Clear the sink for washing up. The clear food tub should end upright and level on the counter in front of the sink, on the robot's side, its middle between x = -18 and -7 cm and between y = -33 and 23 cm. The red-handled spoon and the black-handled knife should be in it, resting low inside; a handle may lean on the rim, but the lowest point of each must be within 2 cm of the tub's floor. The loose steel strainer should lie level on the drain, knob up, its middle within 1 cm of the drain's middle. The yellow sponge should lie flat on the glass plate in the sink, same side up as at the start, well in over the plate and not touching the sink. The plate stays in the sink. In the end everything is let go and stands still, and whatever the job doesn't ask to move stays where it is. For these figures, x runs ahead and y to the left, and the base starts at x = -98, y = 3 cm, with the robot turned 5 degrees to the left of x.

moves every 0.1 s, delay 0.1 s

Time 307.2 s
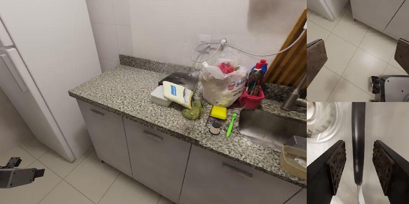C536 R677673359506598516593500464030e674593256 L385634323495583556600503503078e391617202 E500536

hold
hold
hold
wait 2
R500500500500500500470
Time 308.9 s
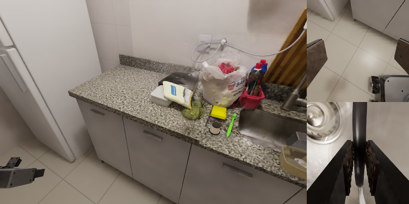C536 R678667360506598516593500464012e675591257 L385634323495583556600503503078e391617202 E500536

hold
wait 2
R502493498500498500490e502497497
R505472496501492500490e508488492
R508446492501485499490e514478488
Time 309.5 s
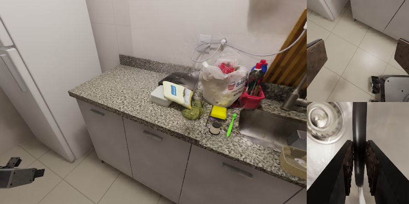C536 R678664360505598517594501467012e676589257 L385634322495583556600503503078e391617202 E500536

R509427487501480498490e517469485
R505417482501475497490e518463484
R499417480500472496490e517460485
R494426480500474495490e514462489
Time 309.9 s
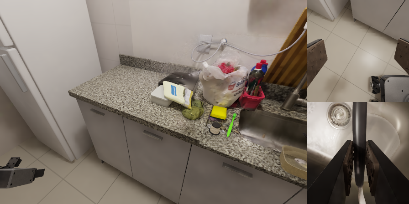C536 R680628353502598519600497507012e683575251 L385634323496583556600503503078e391617202 E500536

R492441482500478495490e510469491
R495465489500486496490e505481496
R499488496500495498490e502493499
hold
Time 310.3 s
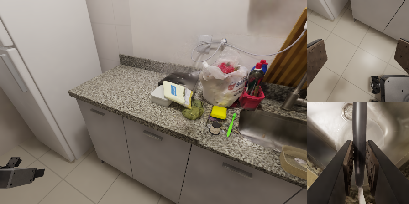C536 R677611349503598521596491528012e687565248 L385634322495583556600503503078e391617202 E500536

hold
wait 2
R489501496498494500490e500502502
R463505484494479498490e498508506
R437508468490463496490e496514509
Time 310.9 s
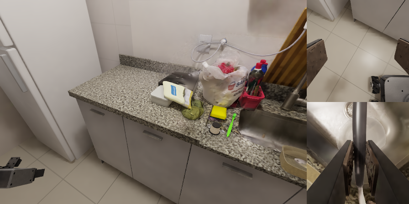C536 R673612346503598517592491537012e686566249 L385634323496583556600503503078e391617202 E500536

R426508456488453496490e494518512
R432506451488451496490e494519513
R448504455491458496490e494516511
R471502471495474497490e496511507
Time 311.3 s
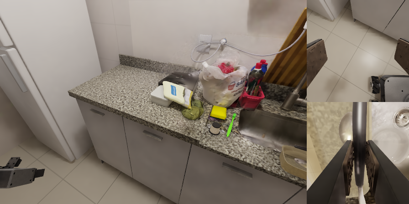C536 R645615327503600501547497588012e684572253 L385634322495583556600503503078e391617202 E500536

R489501489498490498490e498504504
R498500498
hold
hold
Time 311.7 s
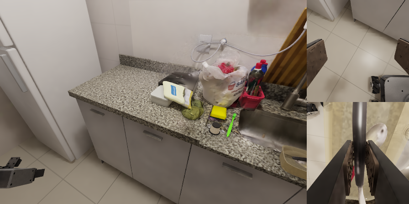C536 R639615322505600499532500595012e683575255 L385634322495583556600503503078e391617202 E500536

hold
R500505501
R500510501500501500490
R501511500
R501510501500501501490
R500509501
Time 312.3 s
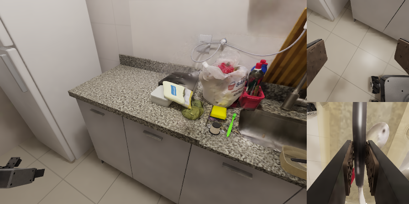C536 R640619322505600498533500594012e683576253 L385634322495583556600503503078e391617202 E500536

R500508500
R500506500
R500505500
R500505501
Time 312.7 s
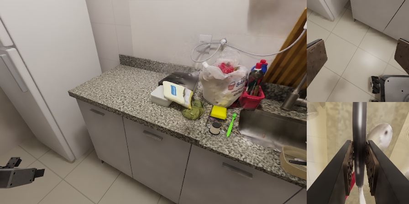C536 R640622322505600498534500594012e682577252 L385634322495583556600503503078e391617202 E500536

R500506501
R500505500
R500504500
R500504500
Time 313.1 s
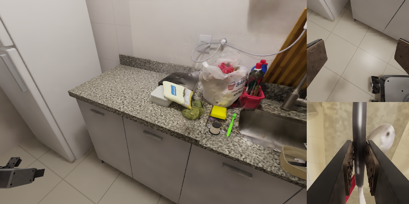C536 R640624322505600498534500594012e682578251 L385634322495583556600503503078e391617202 E500536

R500504500
R500503500
R500503500
R500503500
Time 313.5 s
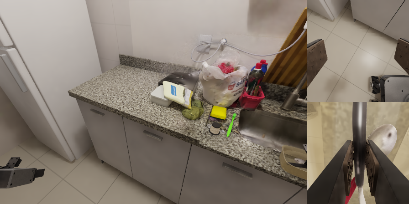C536 R640626322505600498534500594012e682578251 L385634322495583556600503503078e391617202 E500536

R500502500
R500502500
R500503501
R500503501
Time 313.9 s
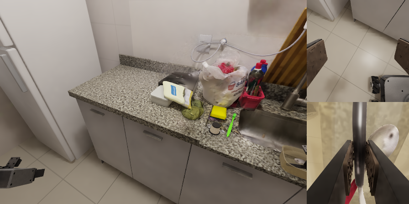C536 R640627322505600498534500594012e682579251 L385634322495583556600503503078e391617202 E500536

R500502500
R500502500
R500503500
R500503500
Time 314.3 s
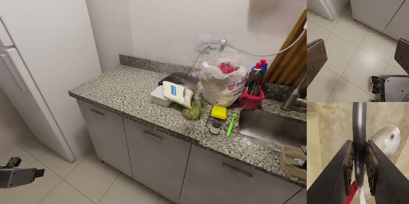C536 R640628322505600498534500594012e682579250 L385634322495583556600503503078e391617202 E500536

hold
hold
hold
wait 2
R500500500500501500514
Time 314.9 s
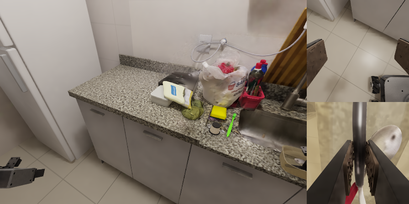C536 R640628322505600498534500594012e682579250 L385634322495583556600503503078e391617202 E500536

R500500500500501500512
hold
hold
hold
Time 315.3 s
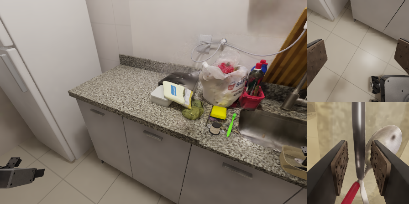C536 R640628322505600498534500594025e682579250 L385634322495583556600503503078e391617202 E500536

hold
R500494500
R500488500
R500487500
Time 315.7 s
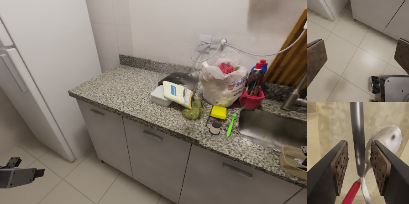C536 R640627322504600498534500594025e682579250 L385634322495583556600503503078e391617202 E500536

R499486500500501500500
R499486501
R500486501
R500490500500501500500
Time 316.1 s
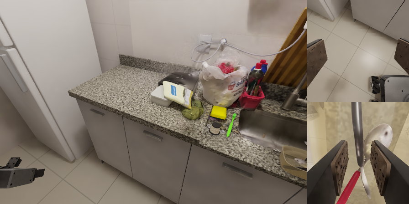C536 R640621322504600498535500594025e682578253 L385634322495583556600503503078e391617202 E500536

R499490500501507500500
R498488501501512501500
R498490501501509501500
R498490501501509501500
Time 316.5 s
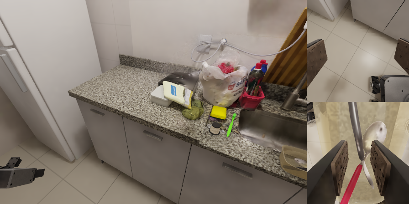C536 R639616323504600499547499588025e682577255 L385634322495583556600503503078e391617202 E500536

R498488502501512502500
R498490501500509501500
R498490501500510501500
R497487502501512501500
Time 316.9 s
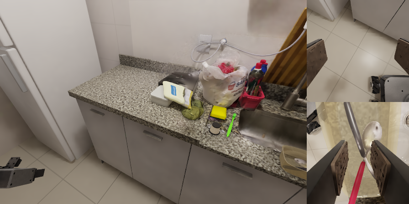C536 R638612323501600499561500579025e682578257 L385634322495583556600503503078e391617202 E500536

R498490501501509501500
R499496500501503501500
hold
hold
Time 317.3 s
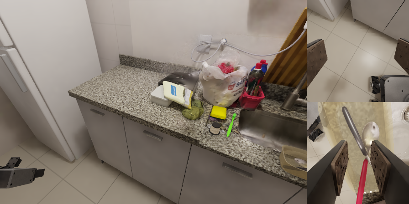C536 R638609323500600500567499574025e681578259 L385634322495583556600503503078e391617202 E500536

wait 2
R499501502500501500500e500500503
R496503507500504501500e498503507
R491505515500508503500e496506513
R486507522500511504500e494508519
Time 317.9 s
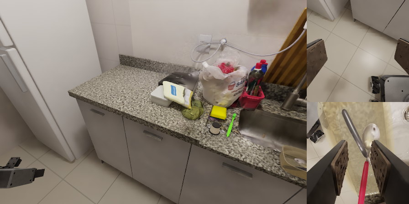C536 R637610325499600500570501571025e681579261 L385634323496583556600503503078e391617202 E500536

R481509528500513504500e491510524
R476511533500515505500e488511529
R472511537500517505500e486511533
R469511541500519505500e483510537
